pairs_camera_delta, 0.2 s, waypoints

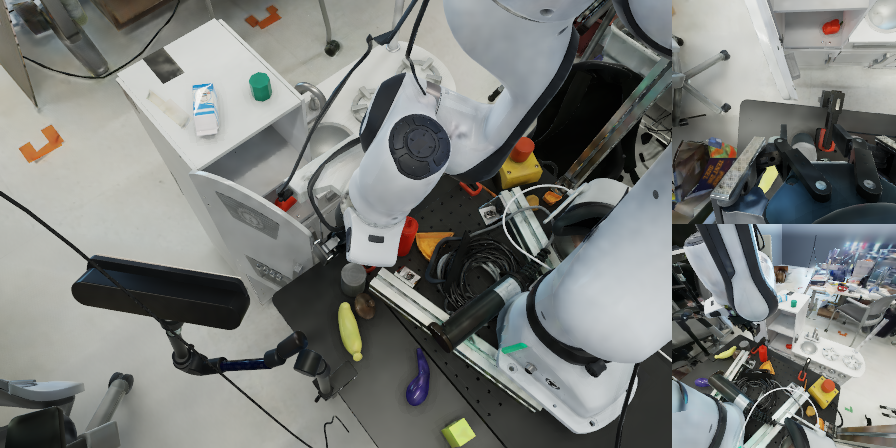R 6 33 832, -25 34 91, 73 -56 40, 59. Camera 1212, -2 -44 -90

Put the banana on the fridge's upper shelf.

position x=-1 y=+14 z=-13 rotation rx=+3.5 ry=+3.1 rz=+2.2
